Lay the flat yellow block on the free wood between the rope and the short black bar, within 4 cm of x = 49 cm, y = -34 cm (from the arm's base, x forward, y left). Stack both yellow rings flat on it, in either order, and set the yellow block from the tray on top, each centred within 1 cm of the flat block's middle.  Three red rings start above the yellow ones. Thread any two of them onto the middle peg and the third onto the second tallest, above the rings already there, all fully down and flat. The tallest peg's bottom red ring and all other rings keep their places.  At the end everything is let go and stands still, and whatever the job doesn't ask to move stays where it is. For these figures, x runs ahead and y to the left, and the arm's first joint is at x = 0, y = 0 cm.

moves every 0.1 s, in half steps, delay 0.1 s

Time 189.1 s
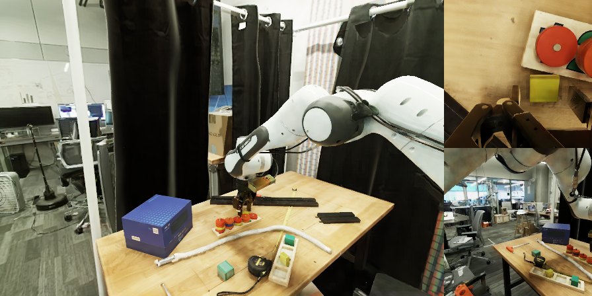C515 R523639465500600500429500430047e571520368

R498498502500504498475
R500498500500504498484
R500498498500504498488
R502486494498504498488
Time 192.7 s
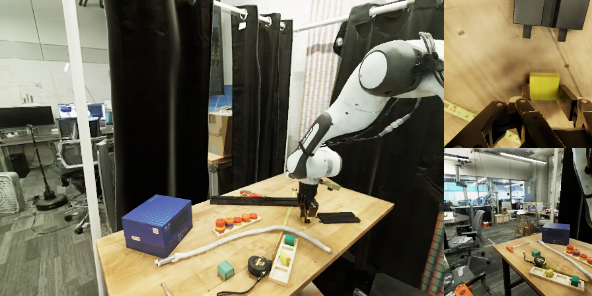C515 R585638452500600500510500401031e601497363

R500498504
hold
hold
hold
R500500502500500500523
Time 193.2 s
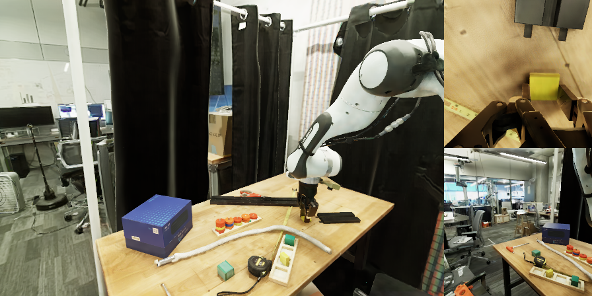C515 R585638452500600501510501401031e601496363

R500500502500500500523
R500500502500500500523
R500500502500500500515
R500484502500500500507
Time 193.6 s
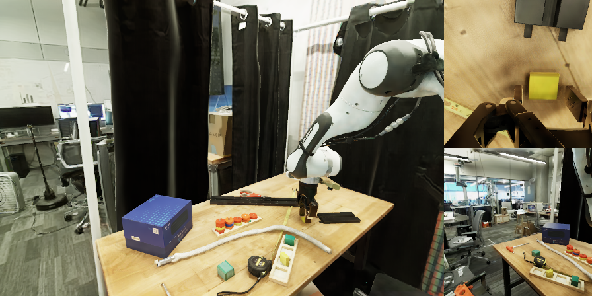C515 R585638452500600501510501401050e601496363

R500468502
R478444501500496500500
R458424493498492500500
R411418484496484498500
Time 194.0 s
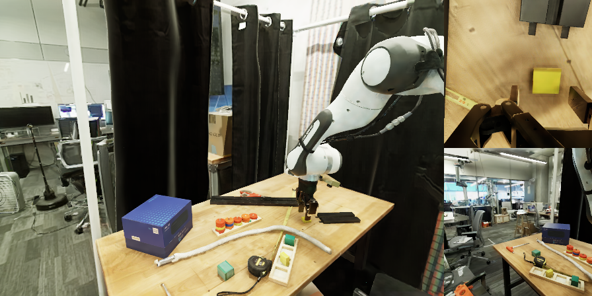C515 R585635453499600502511502401054e601495362

R373418477496478498500
R339434473496474498506
R325450472496472496506
R323468476496472496506
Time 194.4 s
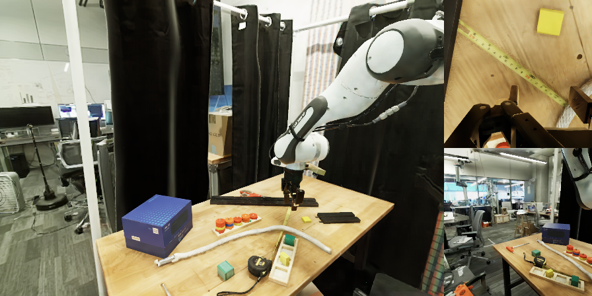C515 R565622451498600502524503403057e597491356

R325480480496472496500
R331496487496474496500
R332510491496474496500
R350526496496478496500
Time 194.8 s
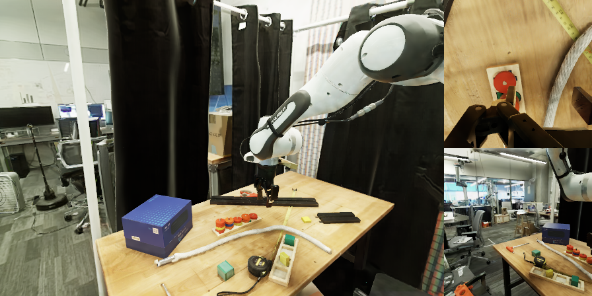C515 R538616446498600502540503409060e590491354

R364538501496482496500
R397550505496488494500
R425558509496492494500
R457558511496498496500
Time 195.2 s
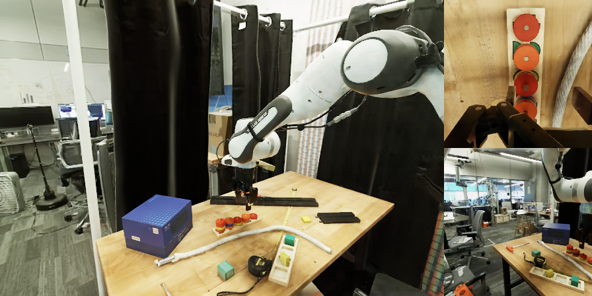C515 R519618444498600502550503414060e583496357

R477552510
R489538511
R491526511
R493516510
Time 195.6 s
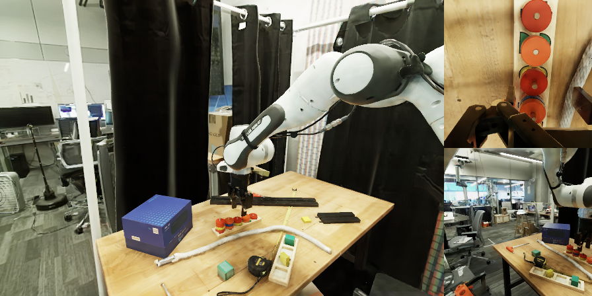C515 R515624444499600501552501415060e580501360

R493514510
R493514508
R496514506
R496514504
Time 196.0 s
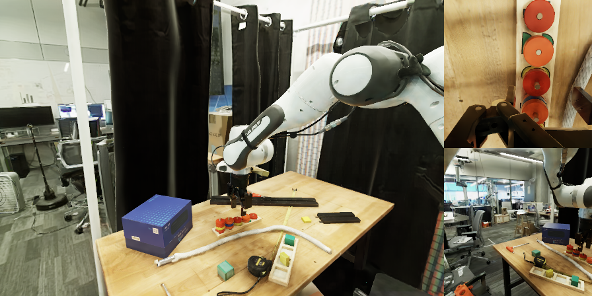C515 R515624445498600501552502415060e580502360

R496512502
R496506500
hold
hold
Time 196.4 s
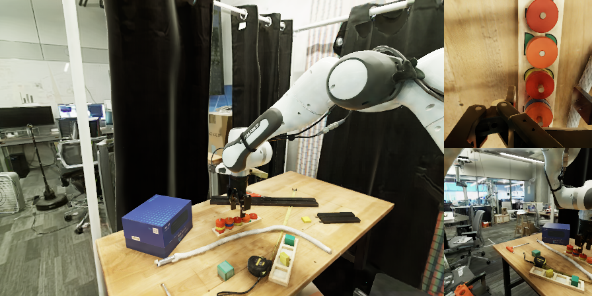C515 R514627445499600501551501414060e579503361

R502496500
R504496500
R504498498
R504498498
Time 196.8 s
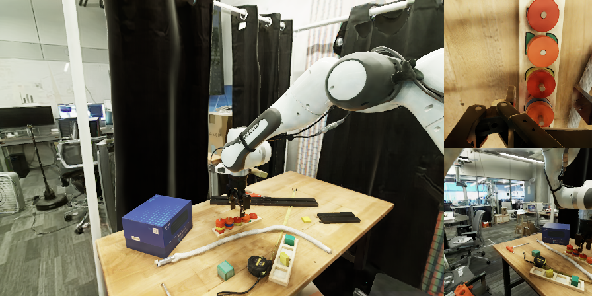C515 R514626445500600501551501414060e578504361

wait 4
R502516496
R502532496
R502542496
R500546498
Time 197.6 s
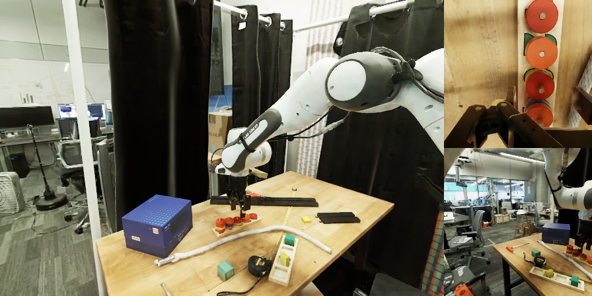C515 R514627445500600500551500414060e578504362

R498536502
R496524506
R493514508
R493508508
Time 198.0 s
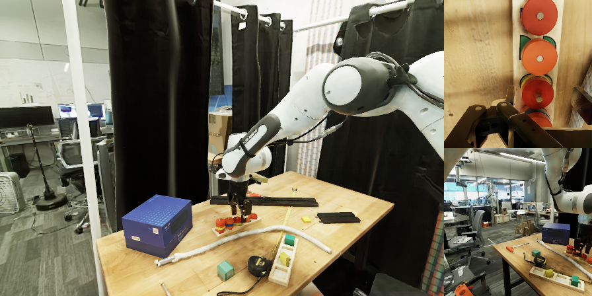C515 R515632444501600499551498414060e578506363

R493506508
R493506508
R496508506
R498508502
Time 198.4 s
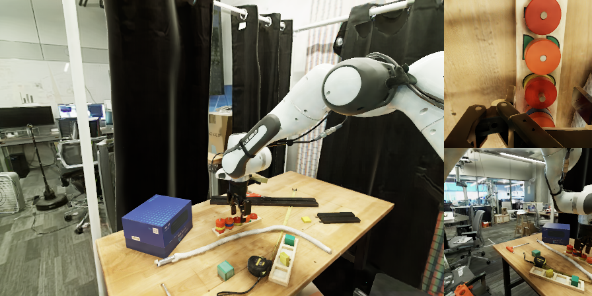C515 R514632445500600500551500414060e577506363

R500506500
hold
hold
hold
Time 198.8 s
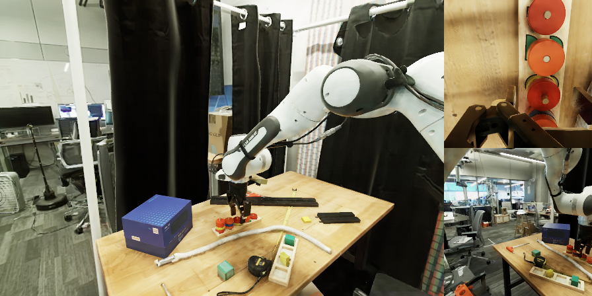C515 R514633445500600501551501414060e577507363

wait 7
R500498500500500500462
R500500500500500500462
R500500500500500500463
R500498500500500500472
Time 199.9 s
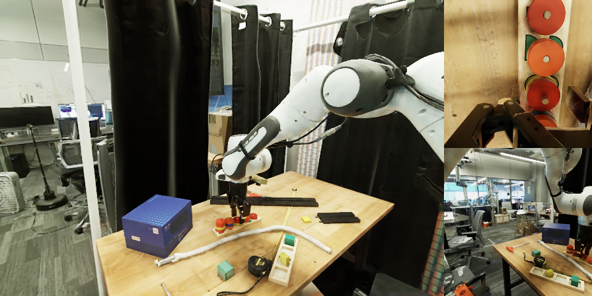C515 R514633445500600500551501414046e577507363

R500498500500500500481
R500498500500500500487
R502488494498500498487
R507480490496500496487
R507468490
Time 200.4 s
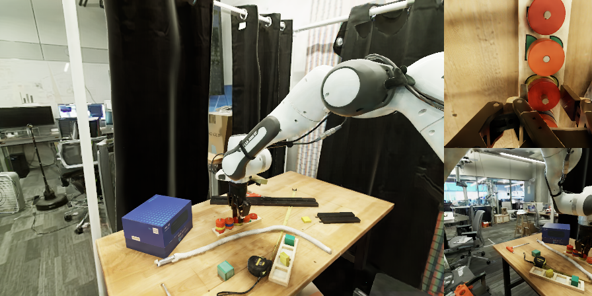C515 R514633445500600501551501414035e577506363

R507458490
R507452490
R507450490
R485450479
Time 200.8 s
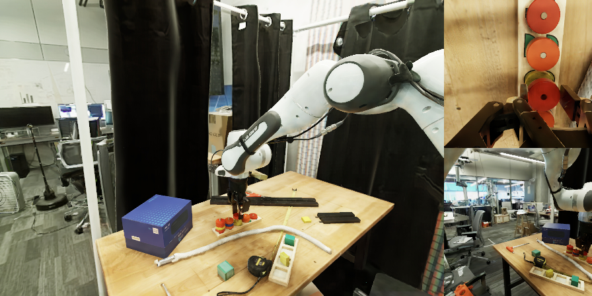C515 R514628445500600501551500414035e578504362

R464450466
R448472462498498500490
R442492466
R459510477
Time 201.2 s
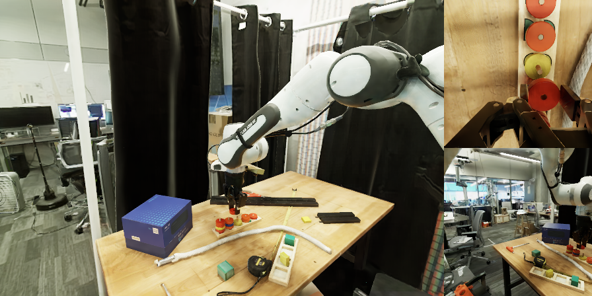C515 R510622443500600501552501414035e577502359

R479522489
R492522499
R498520506
R497514508
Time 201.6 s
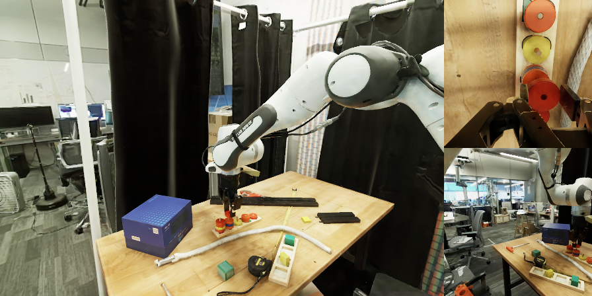C515 R506623439501600501553500415035e575502358

R495510508
R495508510
R495508510
R495508510
R495506508
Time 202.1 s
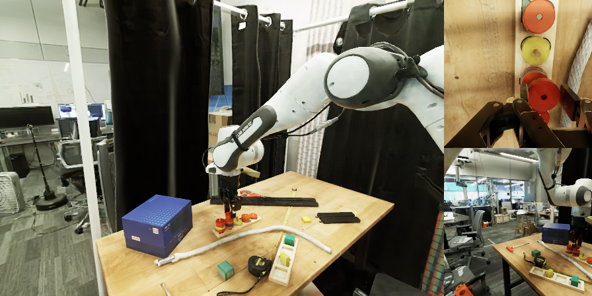C515 R506624439501600501552500415035e575503359

R494504506
R494500502
R496498500
R498498498
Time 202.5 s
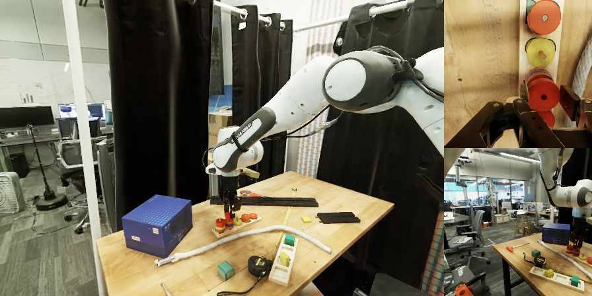C515 R506625440500600500552500415035e575504360

R502498496
R502498496
R504498496
R502498496
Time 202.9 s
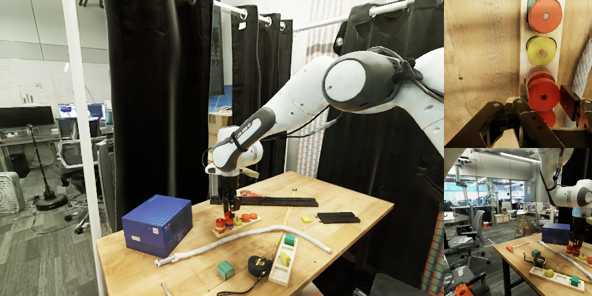C515 R505625440500600500552500415035e575504360

hold
hold
hold
R500500498
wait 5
R500502498
R500506498
R500508496
R502512496
R500514498
R498516500
R498514502
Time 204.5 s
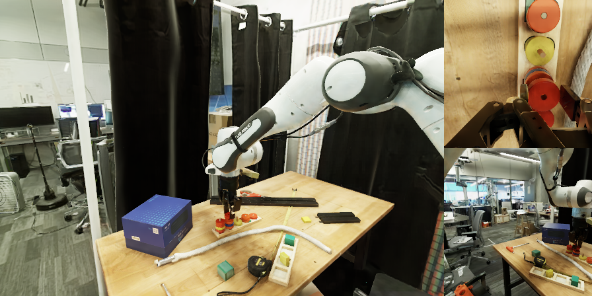C515 R505625440501600500552499415035e575504360

R498512502
R496510504
R496508504
R496508504
R496508504
R496508504
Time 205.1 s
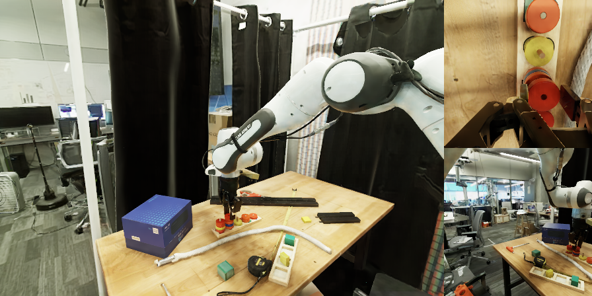C515 R506626439501600499552499415035e575504360

R496506504
R496504506
R496500504
R498498504
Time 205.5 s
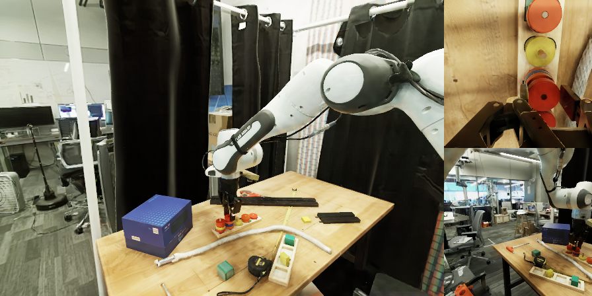C515 R505627440501600499552499415035e575505360

R498498504
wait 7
R500504500
R500508500
R500508500500500500515
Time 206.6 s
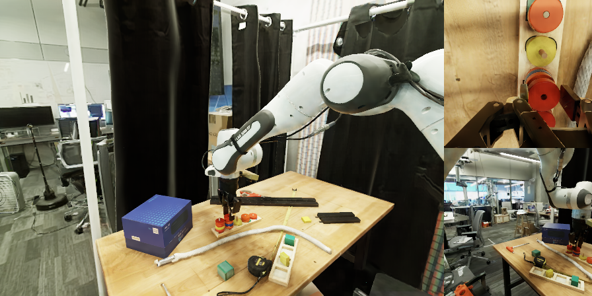C515 R505627440500600500552500415035e575505360

R500506500502500500515
R500502500502500500515
R502500500500500500508
R504484498
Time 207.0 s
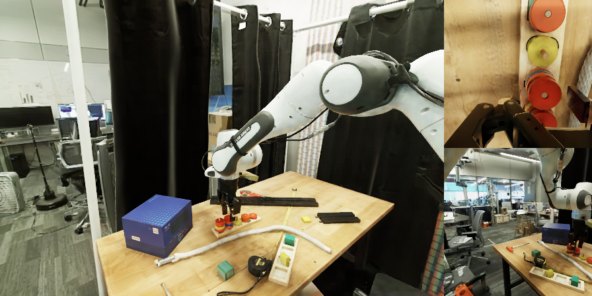C515 R505628440500600500552500415050e574506361

R504470500
R525468512500506500516
R549468523498508500516
R563496524498510500514
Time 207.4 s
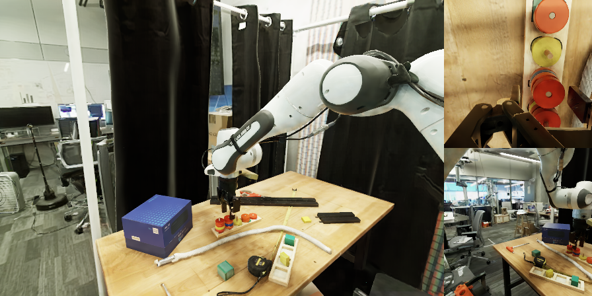C515 R505626442500600502551502414056e575505361

R565522520496510500507
R546544507496506502500
R524558494
R509554485
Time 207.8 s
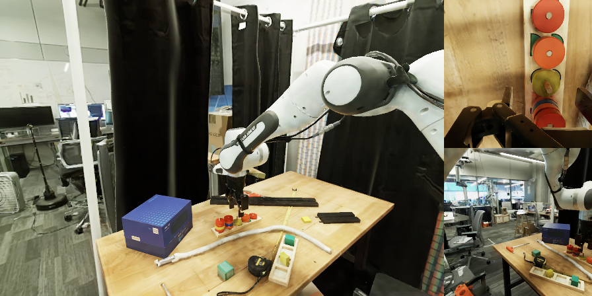C515 R513627447501600502547501412067e577506362

R505546480
R505526484
R505510486
R505500488
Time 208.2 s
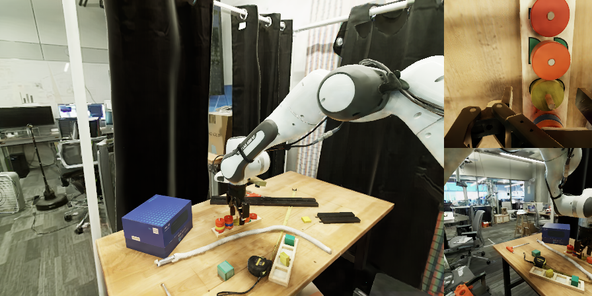C515 R513635446501600502547501412067e576509364

R505496490
R505496488
R505496488
R505496488
R505494490
R505492490
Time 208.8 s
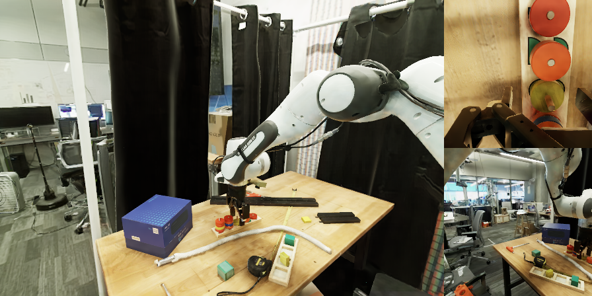C515 R514636446501600502547501412067e576509364

R503492492
R500492494
R500496496
hold
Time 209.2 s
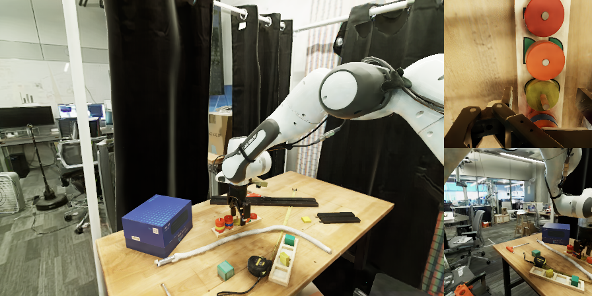C515 R514635445500600501547501412067e576508364

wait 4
R498502504
hold
hold
hold
R500500502500500500460
